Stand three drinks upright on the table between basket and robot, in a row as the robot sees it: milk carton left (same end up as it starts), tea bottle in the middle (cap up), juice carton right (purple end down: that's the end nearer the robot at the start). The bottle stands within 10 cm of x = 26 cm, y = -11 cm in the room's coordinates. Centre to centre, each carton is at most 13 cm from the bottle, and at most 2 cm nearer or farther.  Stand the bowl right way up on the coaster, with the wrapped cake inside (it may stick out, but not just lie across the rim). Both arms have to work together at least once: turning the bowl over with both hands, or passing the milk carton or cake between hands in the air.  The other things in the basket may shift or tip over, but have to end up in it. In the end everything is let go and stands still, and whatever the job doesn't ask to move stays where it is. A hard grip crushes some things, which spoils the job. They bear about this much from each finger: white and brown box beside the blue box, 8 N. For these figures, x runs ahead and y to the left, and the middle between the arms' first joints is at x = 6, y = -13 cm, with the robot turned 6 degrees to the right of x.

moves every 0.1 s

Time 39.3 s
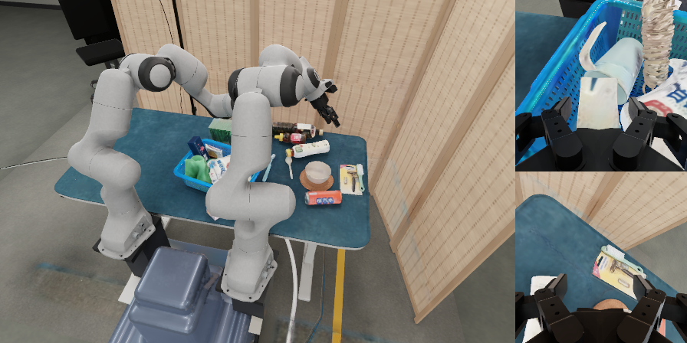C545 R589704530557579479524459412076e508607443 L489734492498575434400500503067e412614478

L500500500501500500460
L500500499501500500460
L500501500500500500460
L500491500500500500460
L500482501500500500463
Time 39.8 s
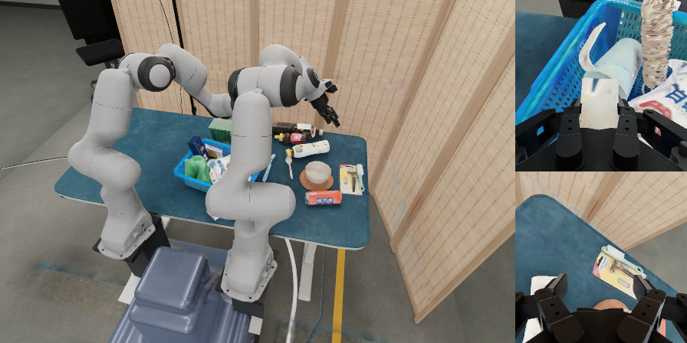C545 R589704530557579479524459412076e508608443 L489733492498576435400500503033e412612476

L500466500500500500467
L500457500500500500467
L500449500500500500467
L501445501
L501448501
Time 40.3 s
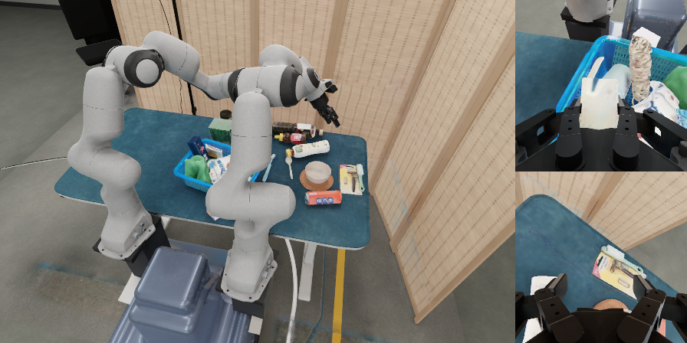C545 R589704530557579479524459412076e508608443 L489709492498576435400500504033e407604469

L500454501
L500477499
L501493499
L501503499
hold
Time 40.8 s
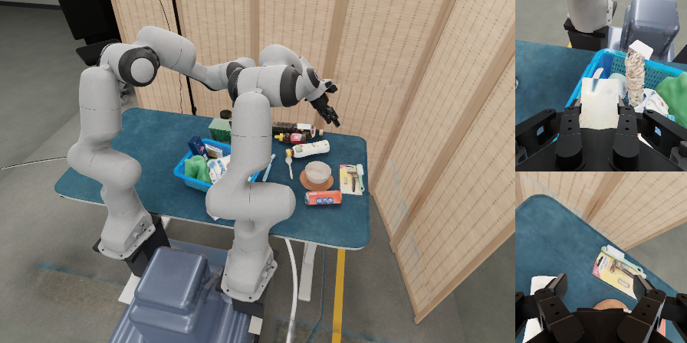C545 R589704530557579479524459412076e508608443 L488701492498576435400500503033e406601466

L501497500
L501497500
hold
hold
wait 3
R481509502506500505500 L489491487500504500490
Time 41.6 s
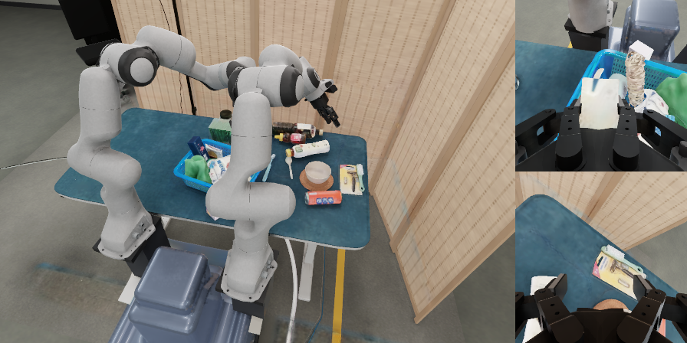C545 R588705530557580480524460411076e507607442 L488700492497576435400500504033e404600464

R462518504511501510500 L478482473501508500490
R442526502514501514500 L464474460502511500490
R438526502515502516500 L458473456503512500490
R442525502514502515500 L452479456501513500490
R449522500512502514500 L450485458501513500490
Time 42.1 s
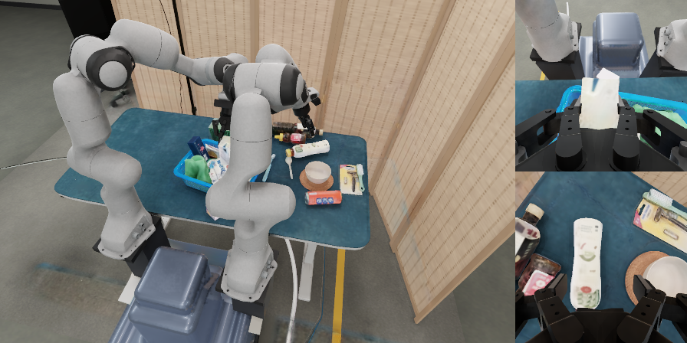C545 R560717533535594499527489404076e506601435 L469688471483577438404499526033e395590443

R461517500509502511500 L446494462500512500490
R467513500507501510500 L443501465500512499490
R483506500503500505500 L440512472499510499490
R495501499 L439519478499509500490
R501498499 L440529486500508500490
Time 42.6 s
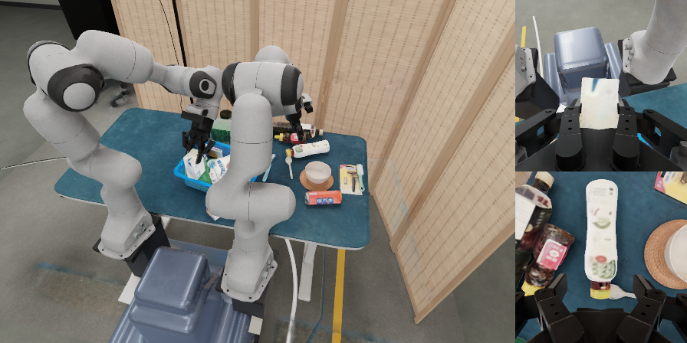C545 R550722533525597506527500404076e505600434 L438692456470576442411499545033e385586419

R500498499 L444536491500506500490
R499499499 L447541496500505499490
R499499499 L448544500500504499490
L452545504500503499490
L455545503500503500490
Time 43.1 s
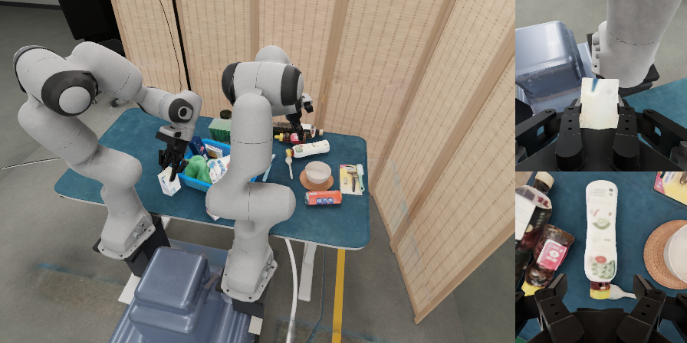C545 R550722533525597506527499404076e505600433 L411714454466575444414500551033e382587416

L467543504
L476540503500502500490
L486532503
L490526502
L495519502
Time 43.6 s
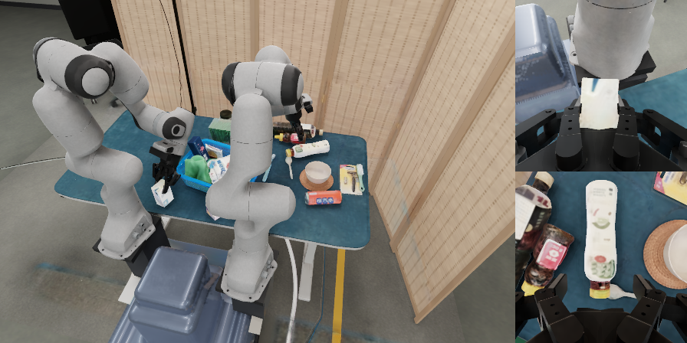C545 R549722533525597506527499404076e505600433 L402731455465575444415500552033e387586430

L497515501
L498508501
L498502501
L498499501
hold
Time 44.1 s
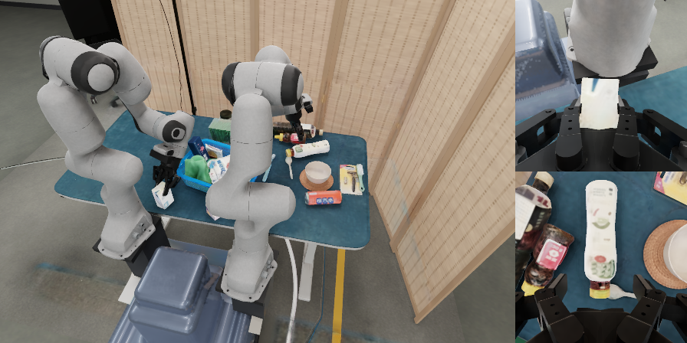C545 R549722533525597506527499404076e505600433 L402734455465575444415500552033e388587434

hold
hold
hold
hold
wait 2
R504515501 L500500500500501500529
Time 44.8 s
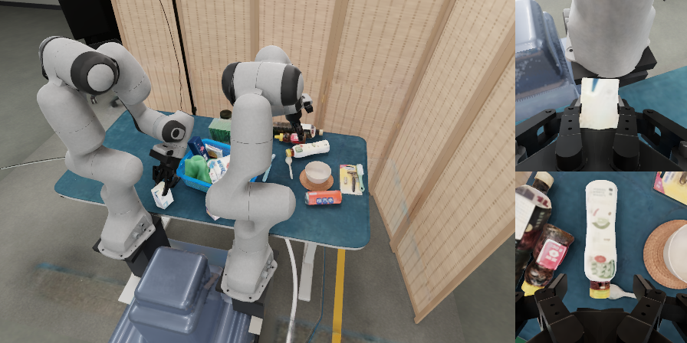C545 R550722533525597506527499404076e506601434 L401734455465575444415500553033e388587434

R508531502 L500500500500501500529
R512546504 L501500500500500500529
R513548506 L501500500500500500521
R510538506 L500482506501499500512
R508531505 L499463513
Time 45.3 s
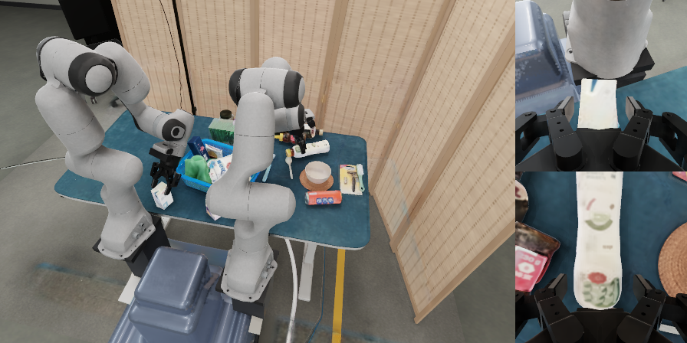C545 R555743534525597506527499404076e509610445 L401730456465575445415499553062e386587430

R506523505 L484448522505495501500
R506519504 L469450524507492503500
R503509503 L450463525509490503500
R501503502 L445471524510490503500
R499499502 L442474524510489503500
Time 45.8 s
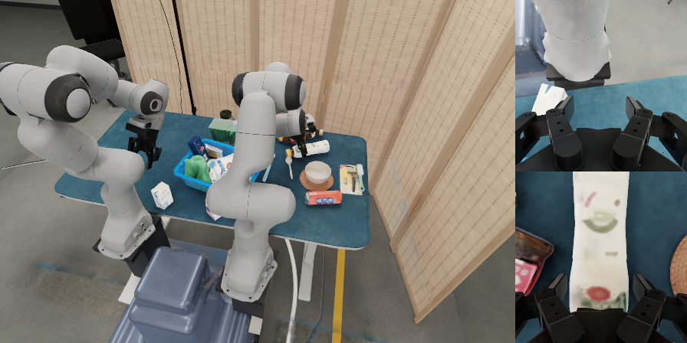C545 R557749535525597507527500404076e510614449 L381708469470582452408487536062e379589403

L442473523510489503500
L442473525510488503500
L441474524510487503500
L440477522510486503500
L440479522511486503500
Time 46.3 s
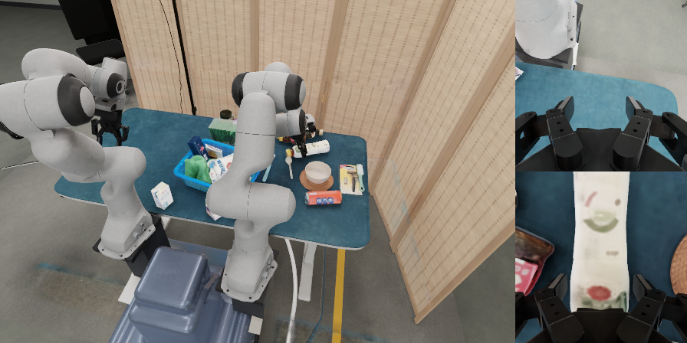C545 R556749535525597506527500404076e510614449 L350694482476589462403478508062e381592396

L439482519511485502500
L437484519511483501500
L434488517512481501500
L434490516512481501500
L435493512512480500500
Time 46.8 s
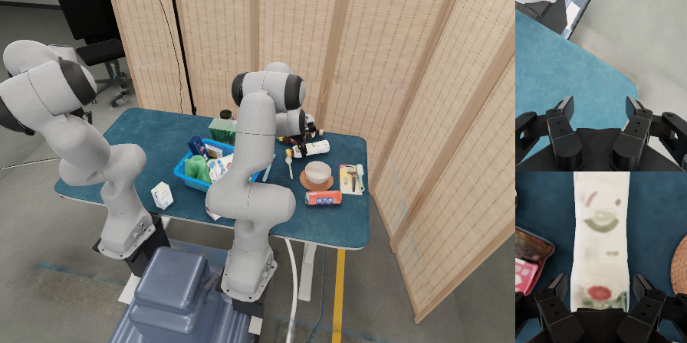C545 R556749535525597506527499404076e510614449 L316687490486596477408479468062e380589404

L434495511512478499500
L434499510512477498500
L436501509511477497500
L444503506510480497500
L450504504508482496500
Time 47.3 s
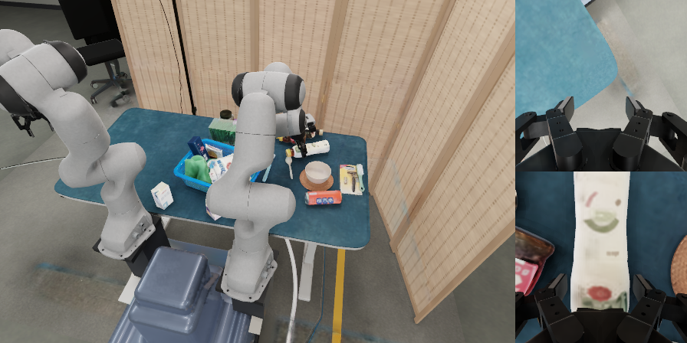C545 R556749535525597506527499404076e510614449 L284686492496600494429493430062e371586419

L461504503507485496500
L465504503506487497500
L482502503503494499500
L495501501
L502500502
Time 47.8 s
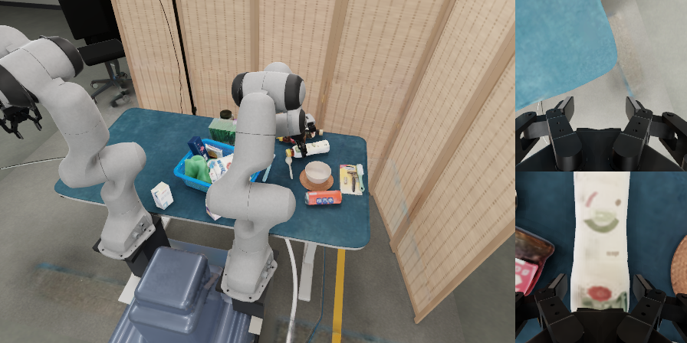C545 R556749535525597506527499404076e510614449 L273687493500600500439500420062e366587427

hold
hold
hold
hold
R500500500500500500460
R500500500500500500460
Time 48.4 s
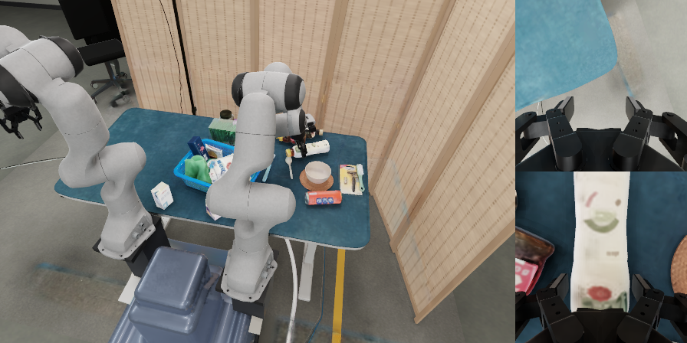C545 R556749535525597506527499404069e510614449 L273688493500600500439500420062e366587427

R500500500500500500460
R500500500500500500460
R500492500500500500460
R500483500500500500460
R500468500501500500460
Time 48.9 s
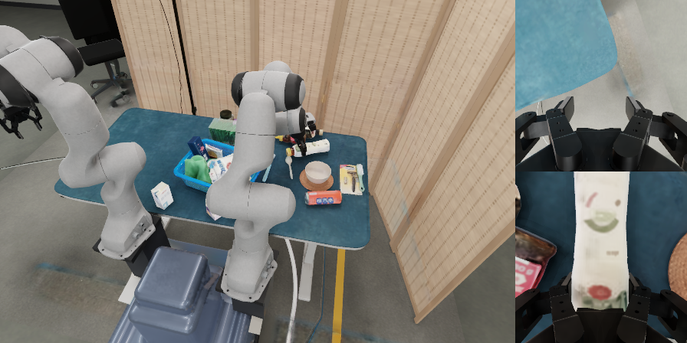C545 R557746535525597506527500404055e510612447 L273688493500600500439500420062e366587427

R500456499501500500460
R500454497
R500457498
R499475500
R499491499
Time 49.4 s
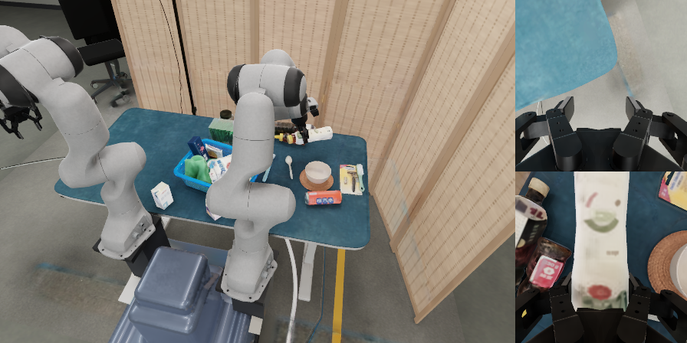C545 R556728535525597507527500404055e508604438 L273688493500600500439500420062e366587427

R500502499
hold
R501495502
R501495501
R500497500
